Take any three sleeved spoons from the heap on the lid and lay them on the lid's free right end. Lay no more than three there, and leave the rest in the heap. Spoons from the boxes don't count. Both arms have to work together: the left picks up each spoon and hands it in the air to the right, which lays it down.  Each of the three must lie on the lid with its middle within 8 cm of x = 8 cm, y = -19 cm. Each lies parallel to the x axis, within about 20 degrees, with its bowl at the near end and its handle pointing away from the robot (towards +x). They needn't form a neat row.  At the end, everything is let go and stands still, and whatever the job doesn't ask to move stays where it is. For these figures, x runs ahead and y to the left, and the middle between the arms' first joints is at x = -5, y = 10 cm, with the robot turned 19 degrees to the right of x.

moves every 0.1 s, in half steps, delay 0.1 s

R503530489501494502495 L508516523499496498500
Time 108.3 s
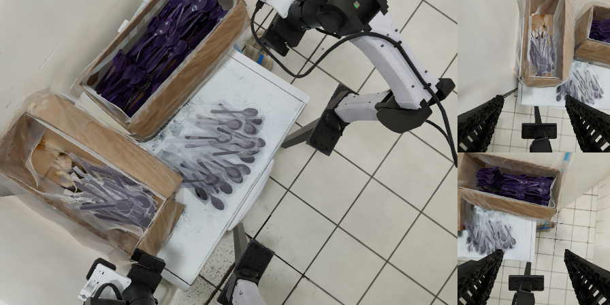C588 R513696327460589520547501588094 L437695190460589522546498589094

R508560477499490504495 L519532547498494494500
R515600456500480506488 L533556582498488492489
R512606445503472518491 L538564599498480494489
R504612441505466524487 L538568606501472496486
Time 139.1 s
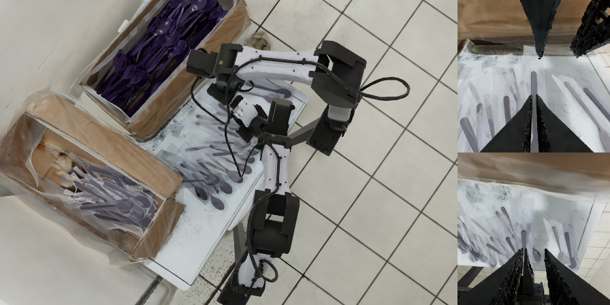C588 R486759300495599490557511581036 L491770289435563543559507580008

R494544485496512501500 L511470516512502497493
R496542485496508499500 L505486509506502498493
R496540485496506501500
R494528487496506501500 L500506500
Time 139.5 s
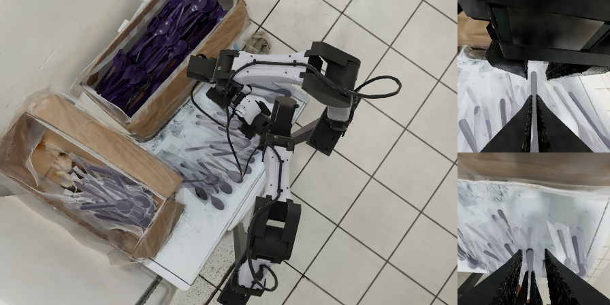C588 R486766299495599490560511579036 L493765292436560548561501580008

R497516488496506501500 L499506498
R497506488496506501500 L499506498
R499504488496506499500 L499506498
R503504489496504499500 L499506498
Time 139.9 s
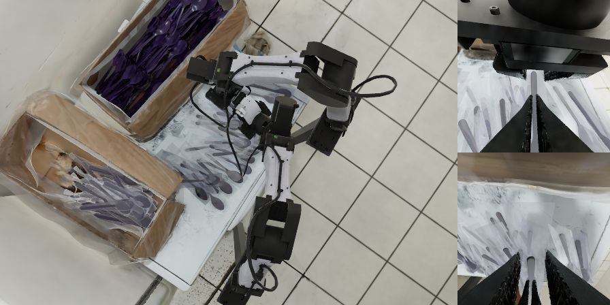C588 R485768299494599490560512579036 L493765292437561548561501579008

R503504489496504499500 L499506498
R503504489 L499506498
R502502493 L499504498
R501500496 L499504498
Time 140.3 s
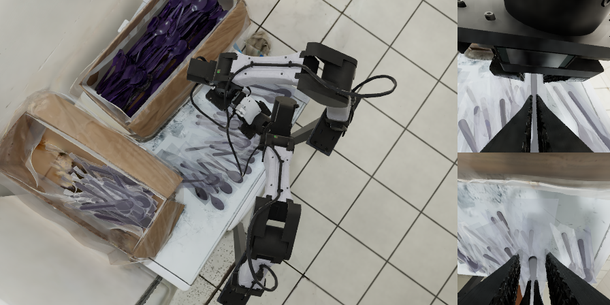C588 R485768297494599488561513578036 L493765292437561548561501579008

L498504499
L499504498
L499504498
L499504498
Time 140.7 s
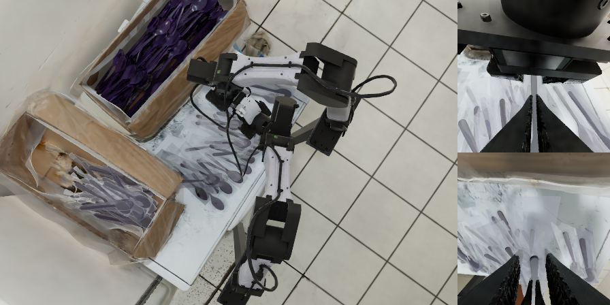C588 R485768297494599488562513577036 L493765292437561548561501579008

R501500502500500500464 L499504498
R501500502500500500464 L499504498
R500500500500500500486 L499504498
R500500500500500500491
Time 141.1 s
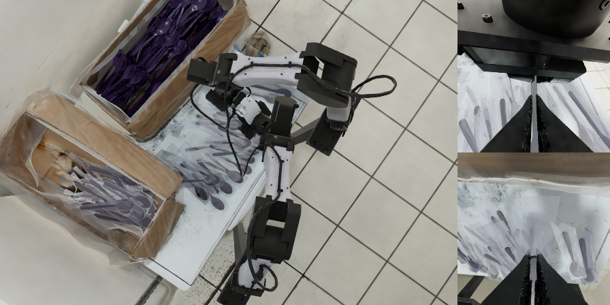C588 R485768297494599488562513577010 L493765292436561548561501579008

R500500500500500500491
R500500500500500500491
L500504500500498500521
L500504500500498500521
L500504500500500500517
hold
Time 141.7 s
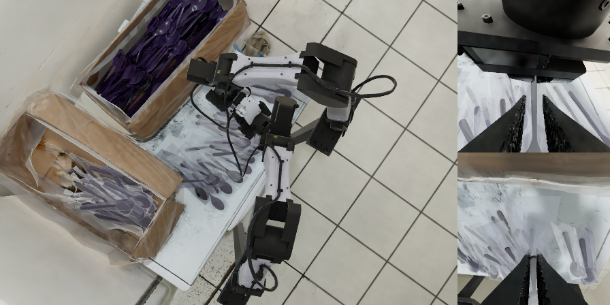C588 R485768297494599488562513577010 L493765292436561548561501579027

hold
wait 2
R499508502 L501490475
R495518505 L503478451
R504526507502492499491 L498468405
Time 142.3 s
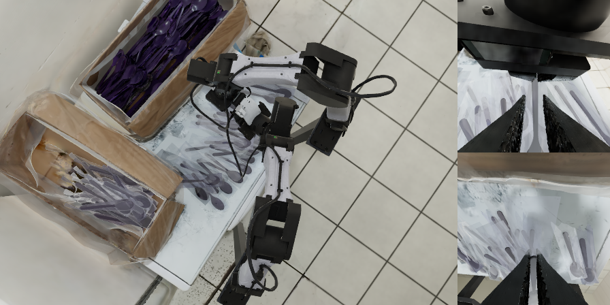C588 R485769297494599487562514577010 L493767290436561547561503579028

R513532511506484498491 L496444381508498498500
R529526523517470501491 L487440371506498500500
R544526546528460503491 L469446374502492506500
R552518546530452502491 L464458402502490508500
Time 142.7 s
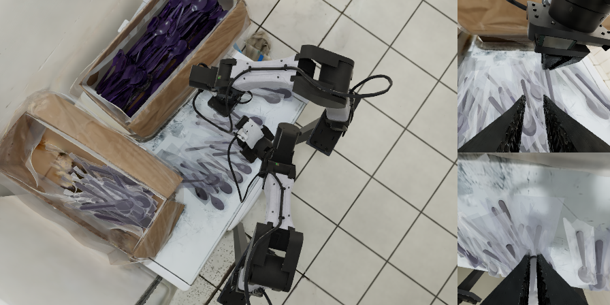C588 R488773293496598482557517581010 L495763273440563550565500576029

R543500536527448507491 L471462433504490505500
R534486532525446514491 L478466460505492505500
R531482529525446516491 L483470478505492505500
R527490528523448514491 L486474485505492505500
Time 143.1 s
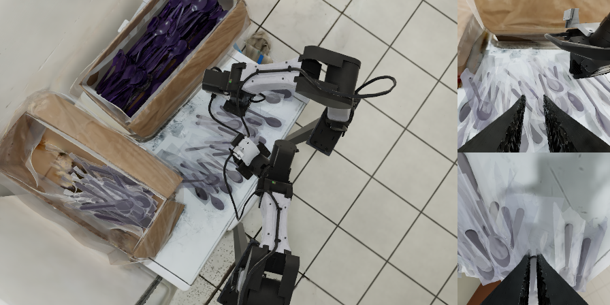C588 R499778295501599489538510592010 L493761263439563549564501577029

R524498526522452512491 L486476487503494503500
R507508525520464511491 L484476488503494503500
R496512524515476510491 L486476487503494503500
R484512523513484511491 L487480489503494503500
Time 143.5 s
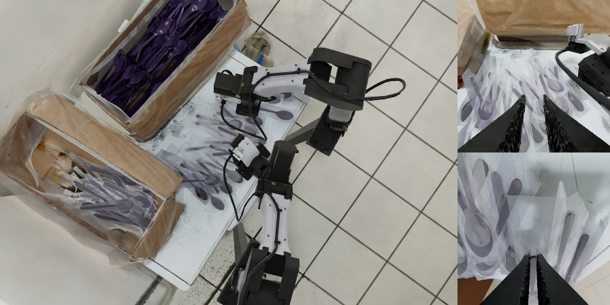C588 R505780296501600494520506598010 L493760263439562549563501578029

R483516519511490509491 L489488491501494504500
R490514517512492505491 L492498492
R496510516511494501491 L495502495
R498504515511494501516
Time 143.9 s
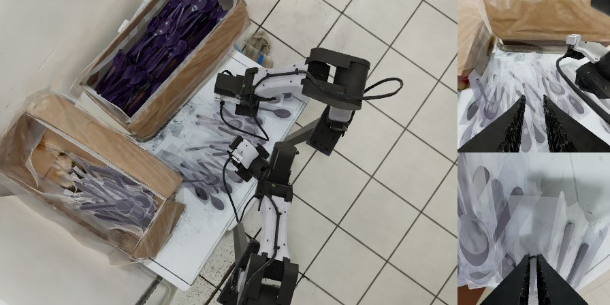C588 R503782297497600496517505598010 L492758261437561548561501579029

R498502515509494502516
R500502515508494500513
R502500514508494500500
R501500512508496500500
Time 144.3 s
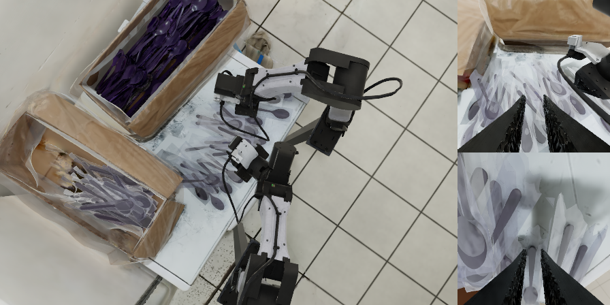C588 R503783297496600497516504599025 L491758261436561548561501579029

R500500508506496498500
R501476504
R501450502
R507414502501500502508
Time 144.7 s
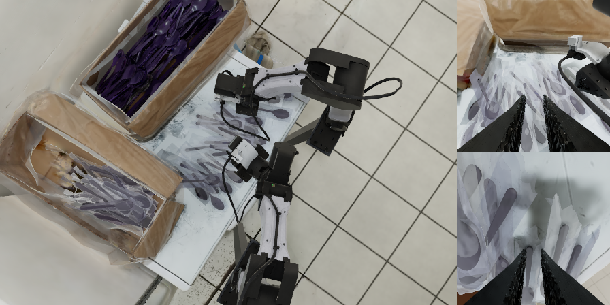C588 R504783298497600500514501599025 L491758261436561548561501579029

R508380506500500508508
R525364514502502520530
R551368519502502522526
R571392522501502518532
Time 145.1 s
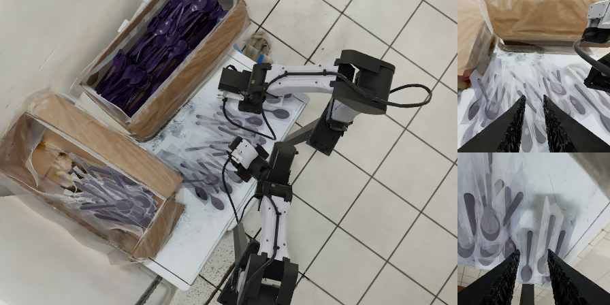C588 R504768300489599502513500599051 L491758261436561548561501579029

R583418514497500513519
R569446503495498505518
R555460497495498504509
R535474490492496502505
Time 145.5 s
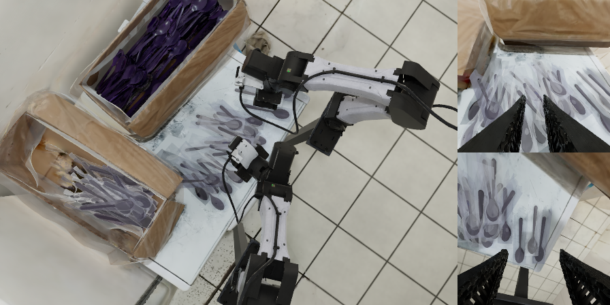C588 R513755304480598506515497599082 L491758261436561548561501579029

R523486487492498500500
R515490486492500500500
R508492485490500503500
R506490486493500504500
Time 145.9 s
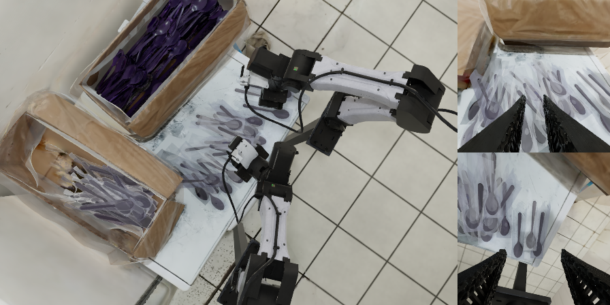C588 R516753305481598506513496599084 L491758261436561548561501579029

R505490488493500504500
R505492488493502504500
R502494491495502504500
R501498496
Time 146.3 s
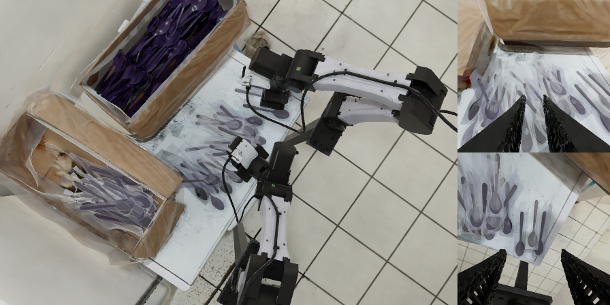C588 R517752304480598504513499599084 L491758261436561548561501579029

hold
hold
hold
hold
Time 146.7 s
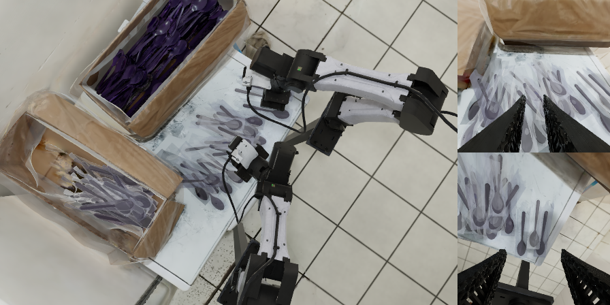C588 R517752303479598503513500599084 L491758261436561548561501579029

hold
hold
hold
hold
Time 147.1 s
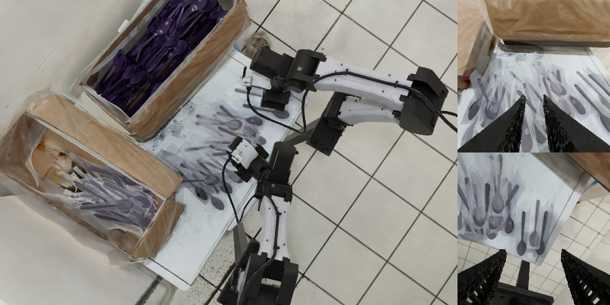C588 R517752303479598503513500599084 L491758261436561548561501579029

hold
hold
hold
hold
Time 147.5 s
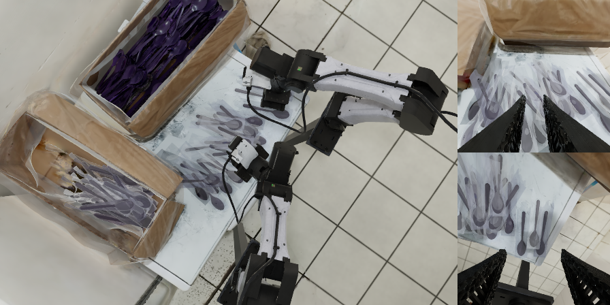C588 R517752303479598503513500599084 L491758261436561548561501579029

hold
hold
hold
hold
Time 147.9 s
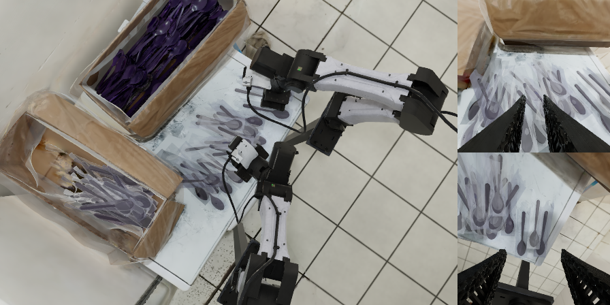C588 R517752303479598503513500599084 L491758261436561548561502579029

done
